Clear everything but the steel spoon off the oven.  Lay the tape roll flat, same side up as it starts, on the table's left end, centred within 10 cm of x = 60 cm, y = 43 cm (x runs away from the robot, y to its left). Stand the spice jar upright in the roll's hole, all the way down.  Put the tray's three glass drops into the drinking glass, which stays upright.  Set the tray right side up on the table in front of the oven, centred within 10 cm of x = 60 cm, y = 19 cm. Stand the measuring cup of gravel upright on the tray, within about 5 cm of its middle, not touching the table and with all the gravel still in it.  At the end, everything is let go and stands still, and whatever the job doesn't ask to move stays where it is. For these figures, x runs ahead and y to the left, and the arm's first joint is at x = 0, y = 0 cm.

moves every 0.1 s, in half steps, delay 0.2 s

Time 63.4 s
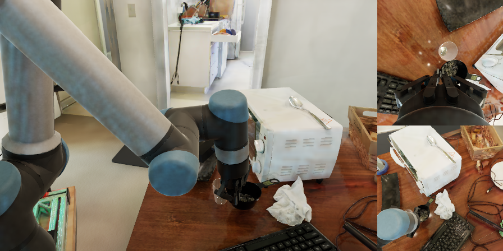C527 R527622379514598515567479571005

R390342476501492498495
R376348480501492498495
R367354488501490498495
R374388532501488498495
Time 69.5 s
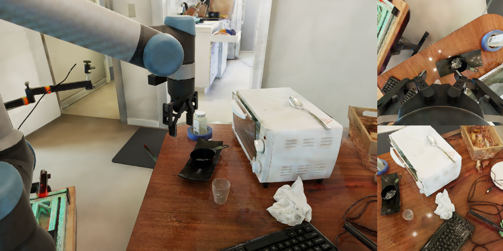C527 R492593417499600500554500584081

R500494503
hold
hold
hold
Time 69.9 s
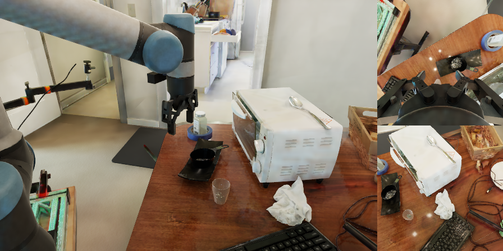C527 R492592418500600499554501584085

hold
hold
hold
hold
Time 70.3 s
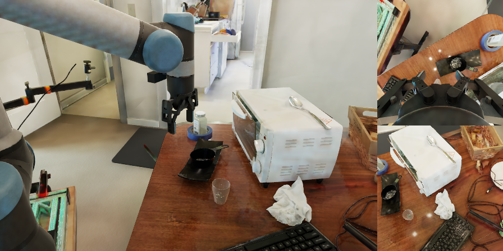C527 R492591418500600499554501584085

hold
hold
hold
hold
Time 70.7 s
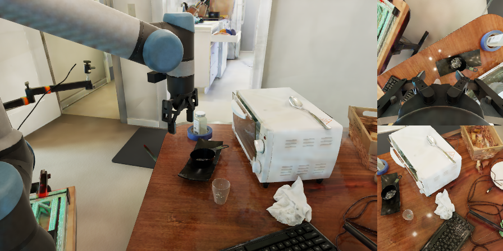C527 R492591418500600499554500584085

hold
hold
hold
hold
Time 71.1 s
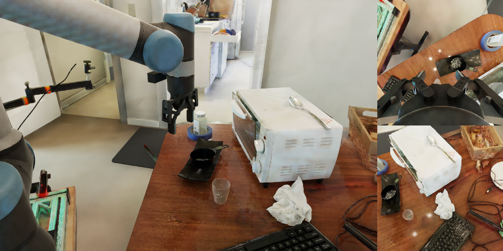C527 R492591418500600499554500584085

done
